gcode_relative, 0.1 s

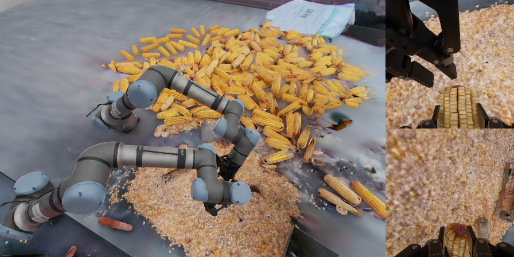R 703 14 120, -39 33 -86, -80 35 49, 33. L 704 67 94, -28 -50 -82, -87 49 0, 50. Camera 833 -496 1114, -28 62 -73, 91 41 0

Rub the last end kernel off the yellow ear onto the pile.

T1 G91 G1 X0.2 Y0.2 Z-0.8 A0.0 B0.0 C0.0 S32.7
T2 G91 G1 X0.0 Y0.0 Z0.0 A0.0 B0.0 C0.0 S9.8
